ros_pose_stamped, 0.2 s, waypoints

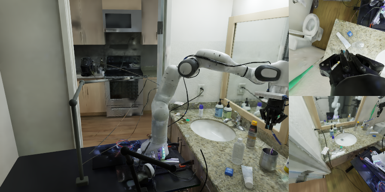R 460 -414 288, -27 -16 -95, -17 98 -12, 16. Camera -408 -1120 744, 25 92 -30, 97 -26 0
pose: {position: {x: 0.4597, y: -0.4137, z: 0.2879}, orientation: {x: 0.073, y: -0.984, z: 0.073, w: 0.145}}
gripper: {position: 0.0159}

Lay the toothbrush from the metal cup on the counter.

pose: {position: {x: 0.4653, y: -0.3679, z: 0.2595}, orientation: {x: 0.005, y: -0.994, z: 0.065, w: 0.087}}
gripper: {position: 0.0001}
